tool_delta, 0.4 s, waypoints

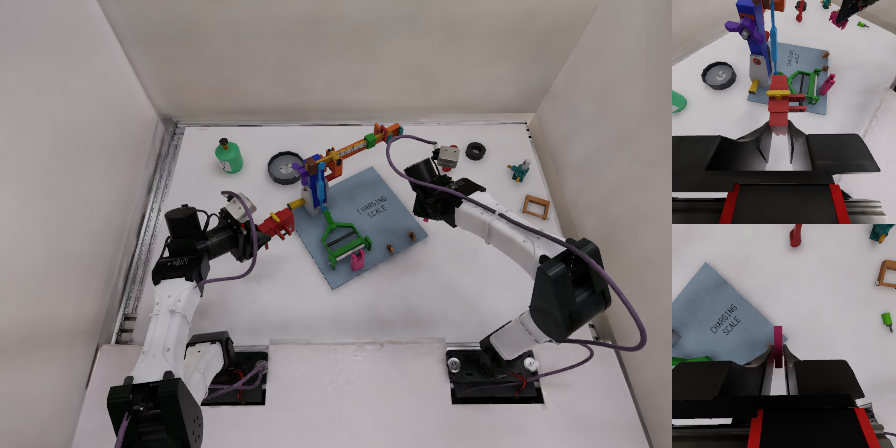R 218 817 519, 20 74 65, 97 -3 -26, 12. L -173 778 428, 72 35 61, 66 -6 -75, 24. Camera 950, -1 87 50, 100 1 0

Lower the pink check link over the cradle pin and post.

R478464470526503478488 L534503555496509513476
